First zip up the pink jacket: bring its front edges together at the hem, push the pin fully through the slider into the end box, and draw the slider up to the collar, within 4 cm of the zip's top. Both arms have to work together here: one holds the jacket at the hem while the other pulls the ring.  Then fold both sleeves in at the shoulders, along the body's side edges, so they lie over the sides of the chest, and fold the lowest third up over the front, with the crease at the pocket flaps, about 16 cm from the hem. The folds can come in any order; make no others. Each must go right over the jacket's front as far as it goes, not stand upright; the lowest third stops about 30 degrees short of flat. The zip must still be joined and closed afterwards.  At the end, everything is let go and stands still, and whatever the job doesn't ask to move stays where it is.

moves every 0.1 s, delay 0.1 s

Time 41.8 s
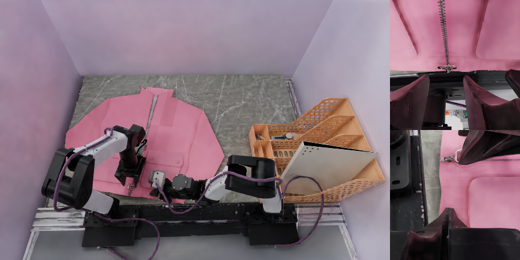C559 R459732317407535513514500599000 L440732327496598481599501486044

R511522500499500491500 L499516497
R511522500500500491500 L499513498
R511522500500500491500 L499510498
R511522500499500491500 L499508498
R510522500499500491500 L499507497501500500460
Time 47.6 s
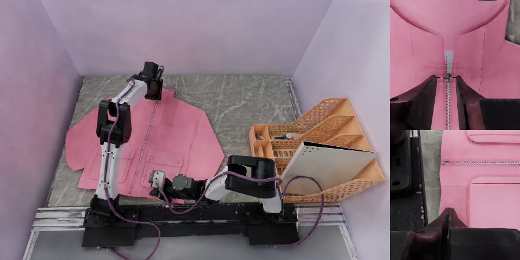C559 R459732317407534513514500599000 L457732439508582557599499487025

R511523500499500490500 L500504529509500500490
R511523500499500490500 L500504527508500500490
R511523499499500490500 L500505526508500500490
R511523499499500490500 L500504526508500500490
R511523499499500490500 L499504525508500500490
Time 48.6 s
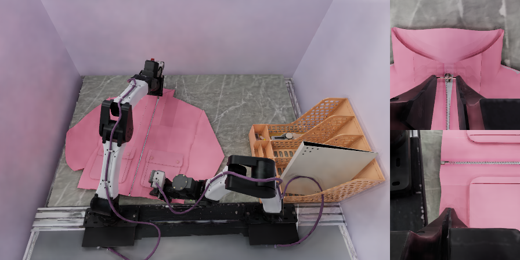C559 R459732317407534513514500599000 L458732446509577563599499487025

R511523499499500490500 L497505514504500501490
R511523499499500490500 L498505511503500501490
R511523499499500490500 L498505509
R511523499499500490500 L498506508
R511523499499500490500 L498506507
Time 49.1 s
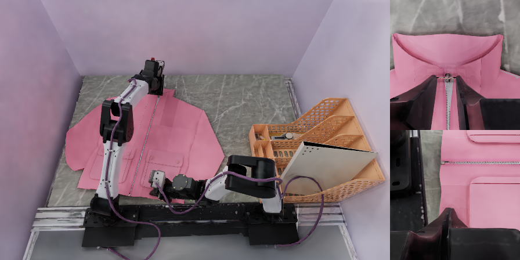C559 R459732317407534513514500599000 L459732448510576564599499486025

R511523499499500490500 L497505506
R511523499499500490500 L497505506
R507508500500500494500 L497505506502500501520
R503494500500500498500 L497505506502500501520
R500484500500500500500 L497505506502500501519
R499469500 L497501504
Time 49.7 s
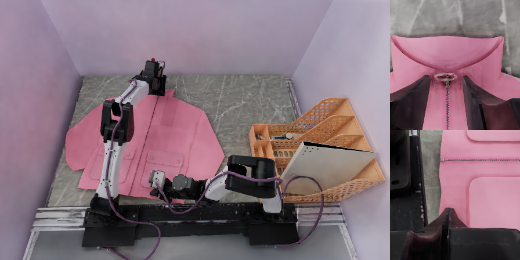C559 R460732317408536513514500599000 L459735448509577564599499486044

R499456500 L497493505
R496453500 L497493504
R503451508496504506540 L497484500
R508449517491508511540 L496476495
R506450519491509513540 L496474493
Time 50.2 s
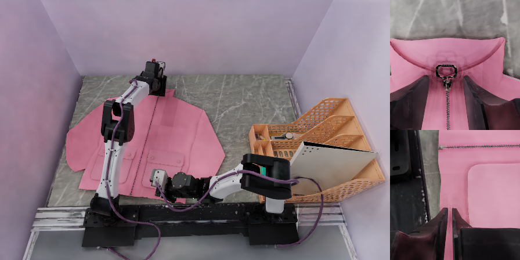C559 R466729317413547514517502598038 L459735449510575565599500486044

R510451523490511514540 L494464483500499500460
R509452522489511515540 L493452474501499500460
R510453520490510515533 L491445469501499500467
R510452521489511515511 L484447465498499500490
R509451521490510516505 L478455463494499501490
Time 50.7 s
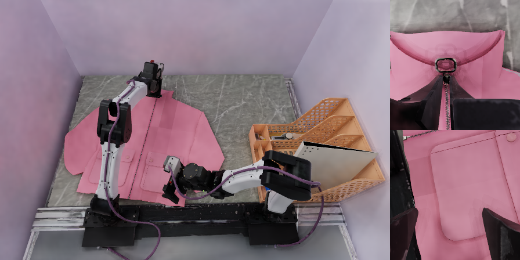C559 R477725325416549524535515592086 L457728442510577564599500485010

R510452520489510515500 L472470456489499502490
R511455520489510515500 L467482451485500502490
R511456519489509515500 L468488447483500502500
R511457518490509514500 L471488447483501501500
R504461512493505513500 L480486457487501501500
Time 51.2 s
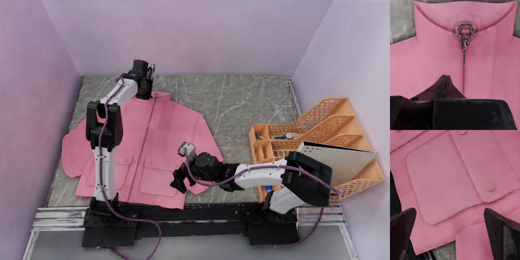C559 R488721334420551532551530581087 L445725429505585552599501488000

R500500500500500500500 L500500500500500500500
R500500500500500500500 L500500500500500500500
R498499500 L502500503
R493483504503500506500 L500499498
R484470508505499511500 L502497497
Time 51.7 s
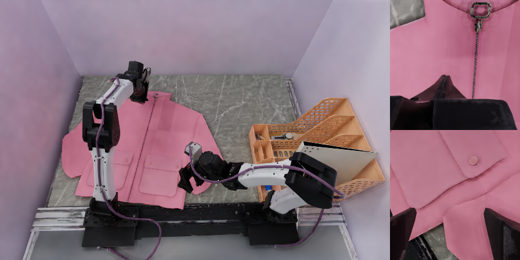C559 R494728333427561530557530576087 L443726427504587549599502488000

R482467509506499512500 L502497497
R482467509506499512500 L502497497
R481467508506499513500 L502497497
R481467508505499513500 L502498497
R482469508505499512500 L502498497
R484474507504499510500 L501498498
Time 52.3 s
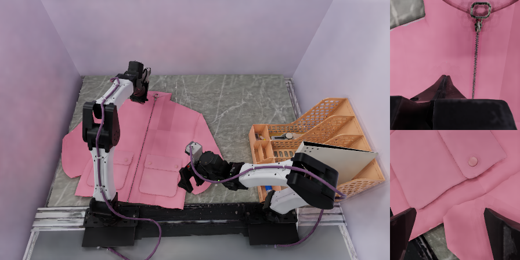C559 R493725333425557532556531577087 L443726427504587549599502488000

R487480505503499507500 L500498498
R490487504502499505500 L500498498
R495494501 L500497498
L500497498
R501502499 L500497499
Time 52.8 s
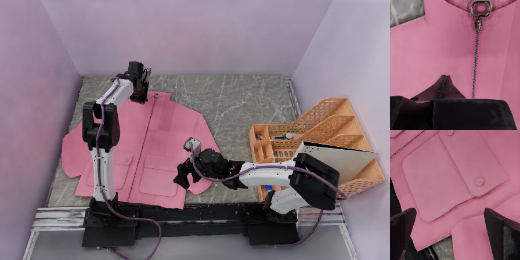C559 R489719335420550533553532578087 L443726426504587548599502488000

R502503499 L500497500
R502503500 L501497501
R502503500 L500497501
R502503499 L500497501
R501503499 L500497501
R501503499 L501497501
R506497504497503500500 L493496488497500500500
R511492510494507501500 L485496475493500501500
R516487514490510502500 L478495462489500501500
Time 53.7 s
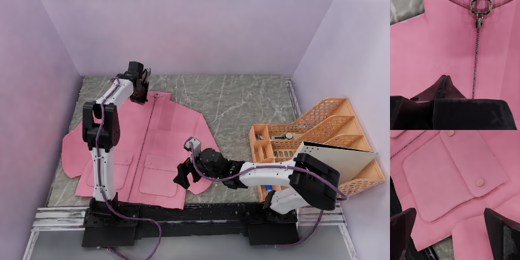C559 R490719336421551534554533577087 L442726425504588547599502488000

R513488511491509502500 L480495466491500501500
R512488509489509502500 L477496464490500501500
R513490507488509502500 L477499461488501500500
R517490510486511502500 L476502454485502500500
R514491508488509502500 L481502462488502500500
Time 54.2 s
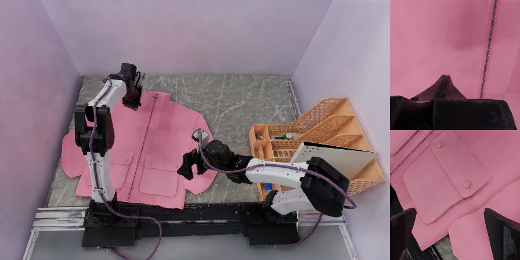C559 R495713342423550539561542567087 L435724413502593536599502489000

R513492508488509502500 L480501461488501500500
R514494507487509502500 L481501458487502500500
R517494510485511502500 L478501452485502500500
R514495508488509502500 L481501461488502500500
R514495509488509502500 L480501459487501500500
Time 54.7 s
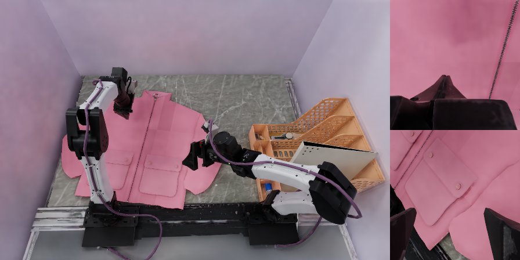C559 R501709348426552544568551553087 L426723400501597524599501490000

R516498509487509502500 L480501457487502500500
R520498513485511503500 L478501451485502500500
R516498511488509502500 L482501459487502500500
R516499510488509503500 L482501459487502500500
R516500510487508503500 L481503456485502500500
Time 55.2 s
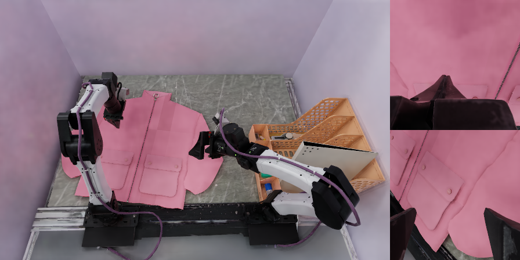C559 R507707354430554547572558538087 L419722389500599513599501490000

R520501513486510504500 L477504449483502500500
R524501518485512505500 L476514450485501500500
R523502517484512505500 L478523454489501500500
R521503515484511505500 L481530459492502500500
R523504518482512505500 L486532475496502501500
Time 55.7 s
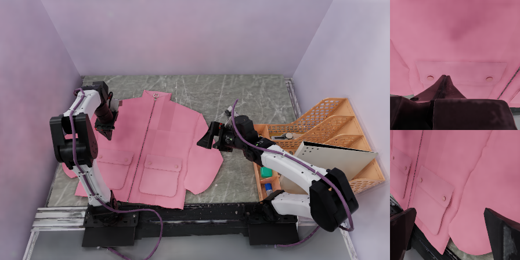C559 R516706363435556551572566519087 L412727372501600498600499490000

R526507520480514505500 L490531490
R519508513483510504500 L494522499
R514519508485508503500 L495515500
R508528502487505503500 L496510499
R504527500489503503500 L497509496
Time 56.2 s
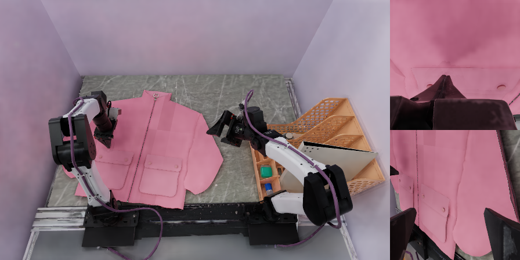C559 R524707370439560552570571500087 L411733371501600500599499489000

R503530499491503502500 L497510493497501500500
R501531495494501502500 L497512492496501500500
R499532493495500501500 L497512492496501500500
R499532493495500501500 L497511494496501500500
R499527494496500501500 L498511494496500500500
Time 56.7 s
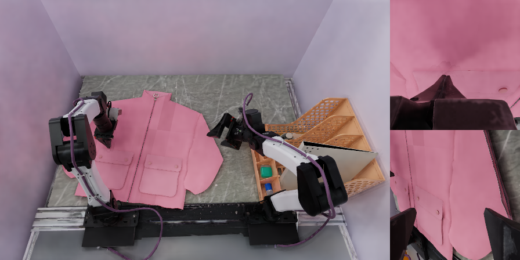C559 R525715371440562550570571495087 L410733371501600501599499488000

R499522495497500501500 L498512493496500500500
R500521494497500501500 L498512493496500500500
R500518494496500501500 L498512492496500500500
R500516493496500501500 L498514493496500500500
R500515492495500501500 L498516493495500500500
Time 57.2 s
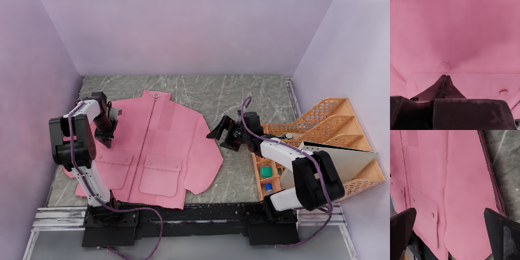C559 R525718372439561551569572496087 L410734371501600501599500488000

R501514492495501500500 L498517493495500500500
R501515491495501500500 L498516493495500500500
R501515491495501500500 L498515492495500500500
R501514492495500500500 L498512492495500500500
R501508495497500500500 L498512492495500500500
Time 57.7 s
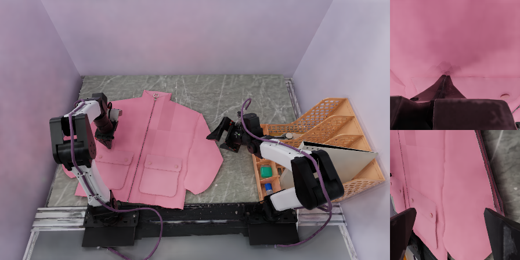C559 R525721370440562549569572494087 L410736371501600502599500488000

R500502499 L498511492495500500500
L498511492495500500500
L498510492496500500500
L498506494
L499502498
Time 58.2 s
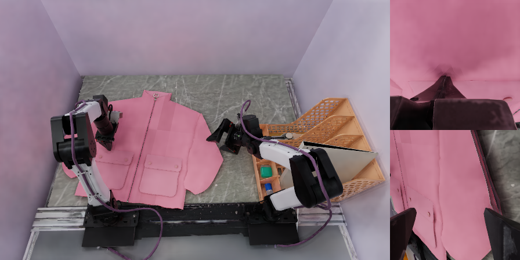C559 R525722370439563549569572493087 L410739369501600497599499488000

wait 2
R504504497497499499500 L499502501
R508509495495498498500 L499504501
R512514493493497497500 L499504501
R514518491491496496500 L499503501
R511516490492496496500 L499503501
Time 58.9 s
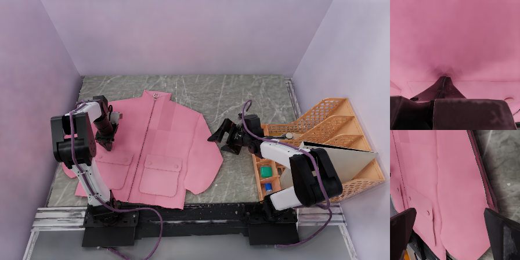C559 R528724370439564546569572491087 L410739369501600497599499488000

R506514492494496497500 L499503501
R502511494497496498500 L499503501
R501509496498497498500 L500503501
R502510497499498498500 L500503501
R502510498 L499503501
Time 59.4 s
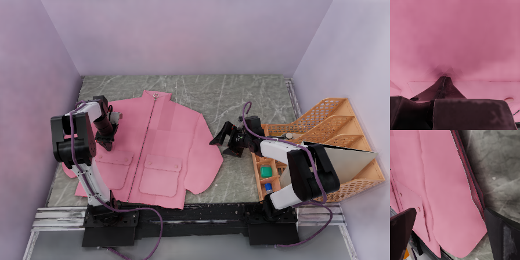C559 R529727368439567542570570489087 L410739369501600497599499488000

R502512499 L499503501
R501513499 L499503501
R501509501 L499503501
R501505501 L500503501
R501502501 L500503501
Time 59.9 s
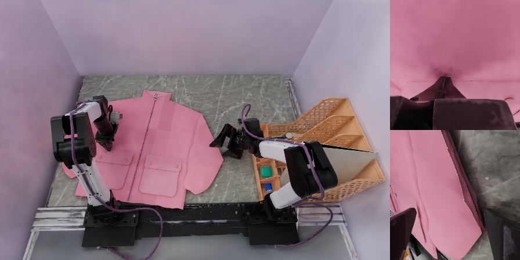C559 R529731367439568541571570488087 L410739369501600497599499488000

R501502501 L499503501
R501502500 L499503501
R501503500 L499503501
R501503499 L500503501
R501502500 L500503501
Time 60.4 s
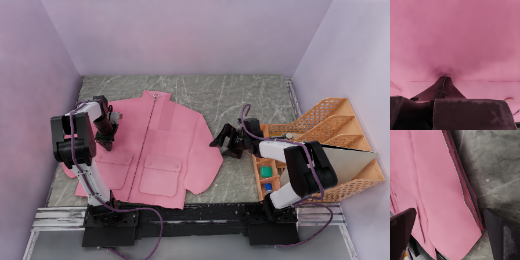C559 R529731368439568541571570490087 L410739369501600497599499488000

L499503501
L499503501
L499503501
L500503501
L500503501
R500501500 L499503501
R500502500 L499503501
R500502500 L499503501
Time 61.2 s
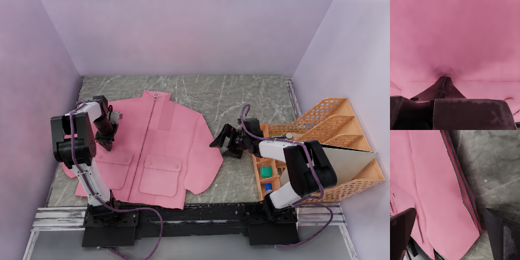C559 R529731368440568541572569490087 L410739369501600497599499488000

L500503501
L500503501
L499503501
L499503501
L499503501
L500503501
L499503501
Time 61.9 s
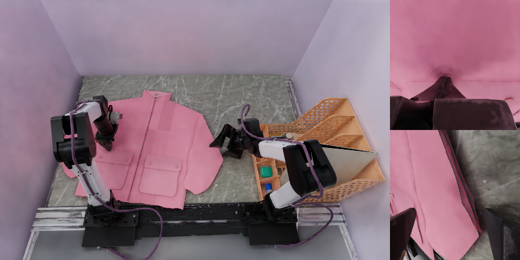C559 R529732368440568541571569490087 L410739369501600497599499488000

L499503501
R500502499 L500503501
R500503499 L500503501
R500503500 L499503501
R500503499 L499503501
R500503499 L500503501
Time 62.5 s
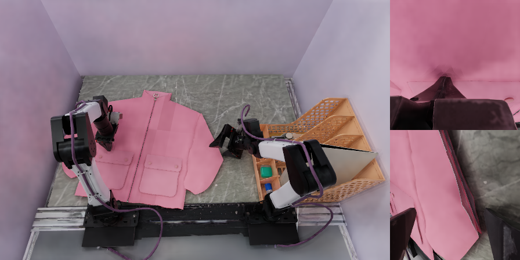C559 R529732368439567542571570491087 L410739369501600497599499488000

R501503499 L500503501
R501503498 L500503501
R501503498 L499503501
R501503498 L499503501
R501503498 L499503501
R501503499 L499503501
R501503499 L500503501
R501503499 L499503501
R502498498 L499503501
R504492498 L499503501
R502494499 L500503501
R500496498 L500503501
R496497500 L499503501
R493498501 L499503501
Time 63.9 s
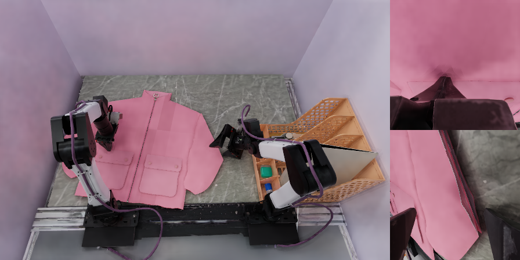C559 R529732368439568541571570490087 L410739369501600497599499488000

R487498503 L499503501
R482499503 L499503501
R477499504 L500503501
R477499506 L500503501
R481496505 L500503501
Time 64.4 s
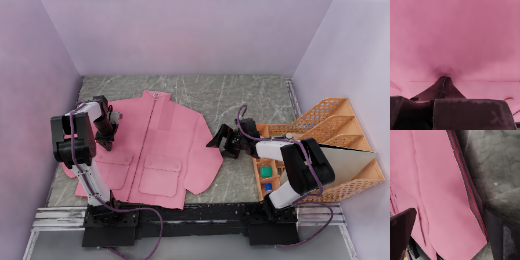C559 R525732368439568542571570490087 L410739369501600497599499488000

R500500500500500500500 L500503501
R500500500 L500503501
R502500499 L500503501
R501500498 L500503501
R501500498 L500503501
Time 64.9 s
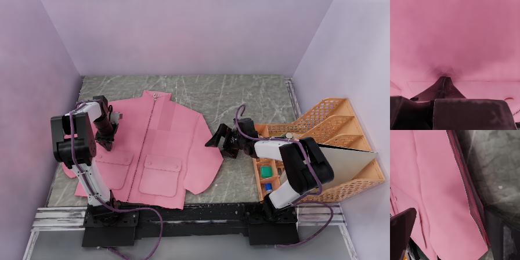C559 R524732369439567542571570490087 L410739369501600497599499488000

R501500498 L500503501
R501500497 L500503501
R501500498 L500503501
R501500498 L500503501
R501500498 L500503501
R505499497 L500503501
R509497497499499500500 L500503501
R509498497 L500503501
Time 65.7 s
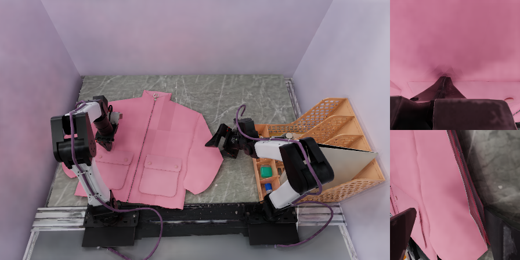C559 R525732368439567542570570491087 L410739369501600497599499488000

R510496497 L500503500
R508495497 L500503501
R509494497500499499500 L500503501
R506490498 L500503501
R504486499 L500503501
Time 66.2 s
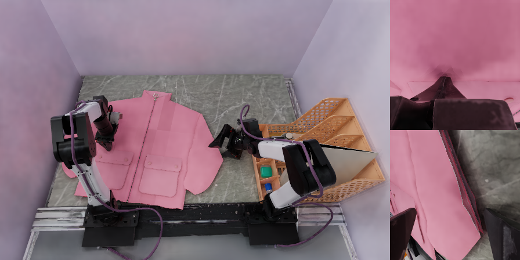C559 R529732367440569540571569488087 L410739369501600497599499488000

R500486501 L500503501
R498485504 L500503501
R497486506503499502500 L500503501
R496486508504499502500 L500503501
R496485509504499502500 L500503501
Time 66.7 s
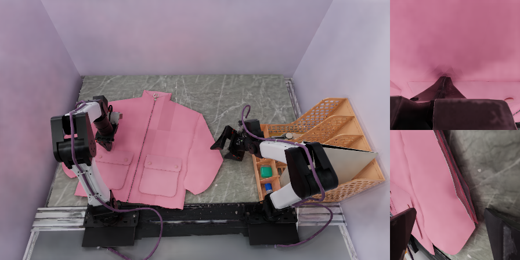C559 R530732365441571537573567487087 L410739369501600497599499488000

R495484510505499502500 L500503501
R495485510505499502500 L500503501
R496486511505499502500 L500503501
R497490508504500502500 L500503501
R498496504 L500503500
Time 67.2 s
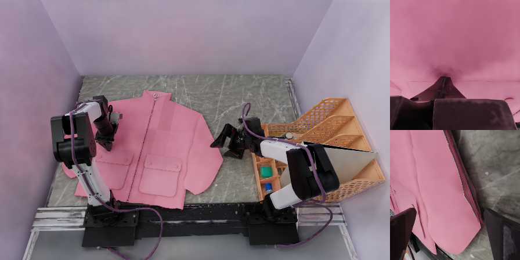C559 R529728367439569540572569490087 L410739369501600497599499488000

L500503500
L500503501
L500503501
R499503503 L500503501
R498507503 L500503501
R498509503 L500503501
R497511501 L500503501
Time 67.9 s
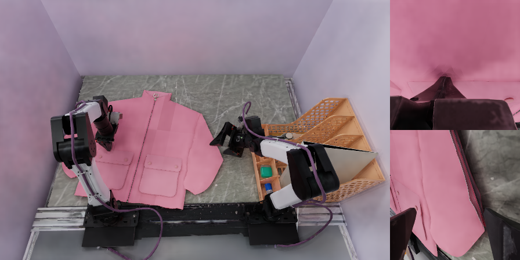C559 R529727368438567542571570492087 L410739369501600497599499488000

R496513499 L500503501
R494513498497502499500 L500503501
R488513498497502499500 L500503501
R483513498497502499500 L500503501
R481513499497502498500 L500503501
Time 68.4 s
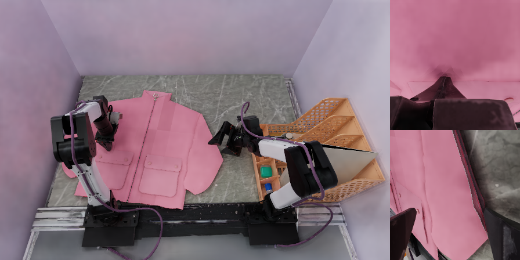C559 R526728369437566542570571493087 L410739369501600497599499488000

R482512501498503498500 L500503501
R483505502 L500503500
R482501501 L500503501
R482493500 L501503501
R482486499 L501503500
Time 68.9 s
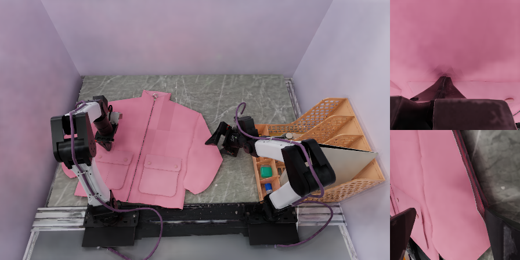C559 R524730370442569544573568490087 L410739369500600498599500488000

R481474499498498502500 L502503500
R479462499498498504500 L502503500
R474450499499498505500 L502503500
R468444500500498506500 L502503500
R459446499499498502500 L502503500
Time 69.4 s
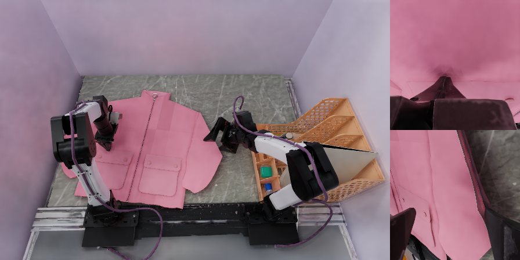C559 R520718371443569544573567491088 L409739369499600498599500488000

R454455498496499498500 L502503500
R456468497493501491500 L502503500
R461481499491504485500 L502503500
R462493501491504482500 L502503500
R459496501493503482500 L502503500
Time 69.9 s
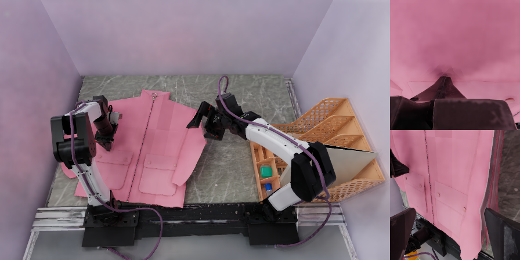C559 R502700374445572542577563492088 L409739369499600498599500488000

R465498499495502485500 L502503500
R462502500497501488500 L502503500
R459504500498501491500 L502503500
R459504501499500493500 L502503500
R454509501500499497500 L502503500
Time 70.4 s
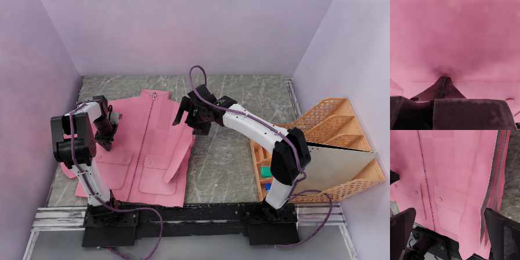C559 R490700375461583540587548487088 L409739369499600498599501488000

R450511501 L502503501
R450512500501498503500 L503503501
R442522500501498505500 L503503501
R434530498501497507500 L503503501
R434530496501496509500 L503503501
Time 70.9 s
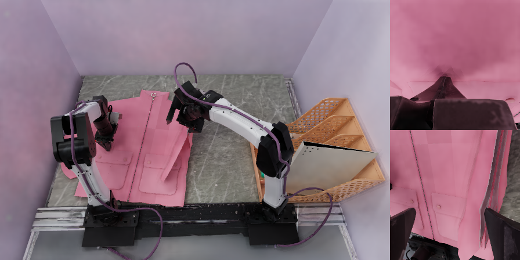C559 R487701378470586540591539485088 L409739369499600498599501488000

R431538496500496511500 L503504501
R433533491500495513500 L504505501
R500500500500500500500 L504505501
R500500500 L504505501
R500500499 L504505501
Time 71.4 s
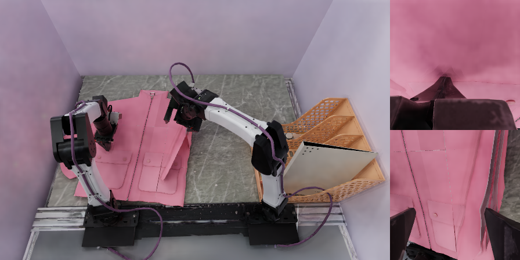C559 R486702380473587542592537484088 L409738369498600498599501488000

R498501497 L504505501
R499501499 L504505501
R498501499 L504505501
R499501499 L504505501
R498501498 L504505501
R499501499 L504505501
R499501499 L504504501
L504505501
R489497501499496505500 L504505501
R478494503498493509500 L504505501
R469492504498491511500 L504505501
R462491504499490513500 L504505501
R460493503499490512500 L504504501
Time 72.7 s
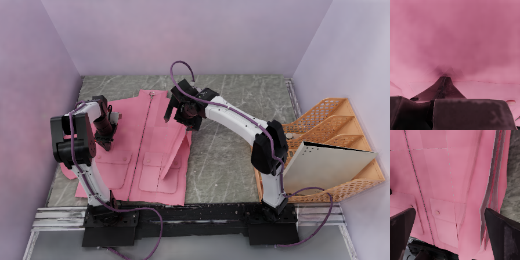C559 R485701381470587540591539484088 L409738369498600498599502488000

R459494500500491511500 L505504501
R457495499500492511500 L505504501
R456496498501492511500 L505504501
R454496497501492512500 L505504501
R452496496502492512500 L505504501
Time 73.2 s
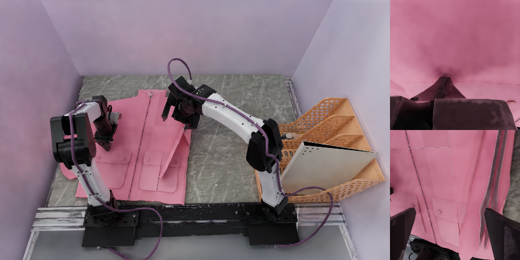C559 R483701382470588538591537484088 L408738369498600498599502488000

R450496495502492513500 L505505501
R448496494502492513500 L505505501
R448496494503492513500 L505505501
R449496494503492513500 L505505501
R450496494503492514500 L505505501
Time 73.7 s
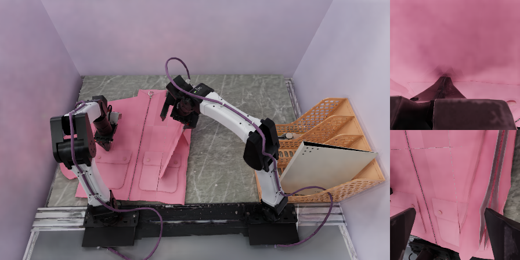C559 R482701382472588537592536484088 L408738369498600498599502488000

R451497494503492514500 L505505501
R451497494503492514500 L505505501
R451497494502492514500 L505505501
R451496494503492514500 L505505501
R451497494503492514500 L505505501
R451496494503492514500 L505505501
R461497494502492510500 L505505501
R472498495502491506500 L505505501
R481498495501490502500 L505505501
R488497495501490500500 L505505501
R489497495501490499500 L505505501
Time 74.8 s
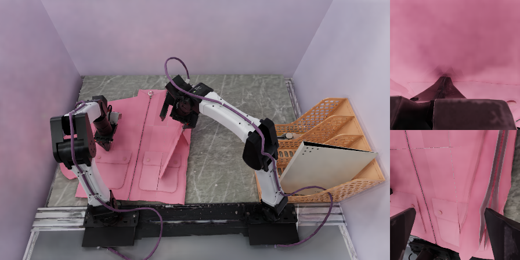C559 R482700382472588537592536485088 L408738369498600498599502488000

R490493493500490499500 L505504501
R490489493500492500500 L506504501
R489485492499493500500 L506503501
R490484492499493499500 L506503501
R491490492499494499500 L506503501
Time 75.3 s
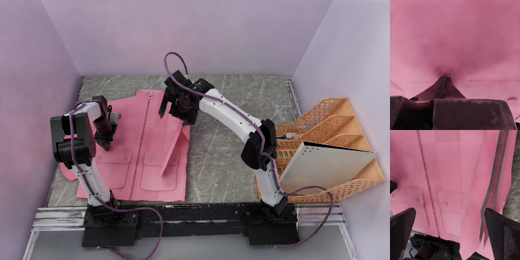C559 R480693382469588537592537489088 L408739369498600498599502488000

R493500492499494498500 L506503501
R495508493499495497500 L506503501
R495509493499495497500 L506503501
R495509493499495497500 L506503501
R495509493499495497500 L506503501
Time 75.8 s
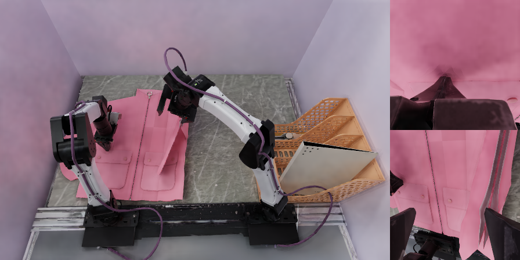C559 R480691382468587537592538490088 L408739369498600498599502488000

R495509494499495497500 L506503501
R496507496499496498500 L506503501
R497503497 L506503501
R498499497 L506503501
R498496498 L506503501
